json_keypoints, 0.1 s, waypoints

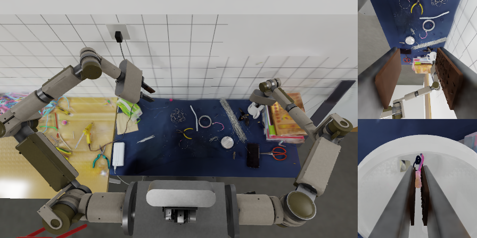R 605 -507 78, 1 0 -100, -25 -97 0, 5. L 441 131 524, 0 -53 -85, 100 0 0, 36. Camera 42 -3 1260, 37 1 -93, 1 -100 -1
{"right": {"points": [604.8, -506.9, 197.6, 608.6, -495.3, 77.6, 602.3, -519.2, 77.7]}, "left": {"points": [441.4, 194.6, 626.1, 469.0, 131.2, 524.1, 412.7, 131.4, 524.2]}}

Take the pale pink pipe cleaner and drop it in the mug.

{"right": {"points": [605.1, -507.1, 193.6, 608.0, -497.3, 73.6, 602.8, -517.2, 73.7]}, "left": {"points": [441.9, 195.0, 626.0, 469.2, 131.3, 524.1, 412.8, 131.7, 524.3]}}
